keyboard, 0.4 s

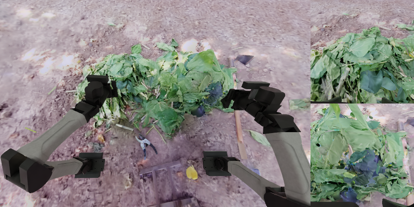R 418 569 211, 0 68 73, 100 0 0, 74. L -265 631 311, 2 50 87, 100 3 -4, 74. Camera 838, 2 95 32, 100 -2 0

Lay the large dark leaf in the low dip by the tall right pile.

L> d15 f9 w12 i1 j1
